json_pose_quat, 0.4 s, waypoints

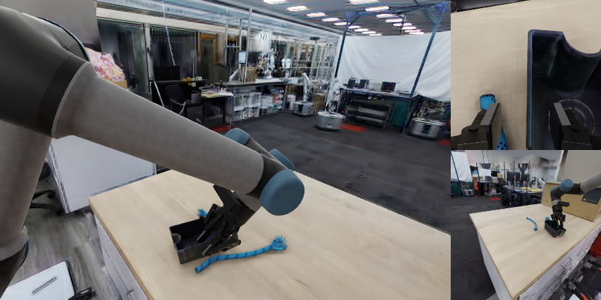R 465 -62 58, -59 27 -76, 28 95 12, 34. Camera 192 -407 512, 63 67 -39, 74 -67 5
{"arm": {"position": [0.465, -0.062, 0.058], "rotation": [0.330, -0.115, -0.931, -0.106], "gripper": 0.034}}

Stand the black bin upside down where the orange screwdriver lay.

{"arm": {"position": [0.455, -0.055, 0.047], "rotation": [0.330, -0.115, -0.931, -0.107]}}
